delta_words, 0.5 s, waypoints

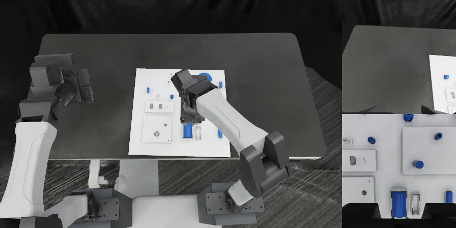R 71 814 311, 0 97 23, 100 1 -3, 19. L -290 684 364, -4 67 74, 100 -1 6, 73. Camera 909, 0 92 39, 100 -1 0

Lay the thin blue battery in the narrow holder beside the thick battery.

R right 120 down 40 near 12 tipaway 8 ccw 3 open 7 L right 0
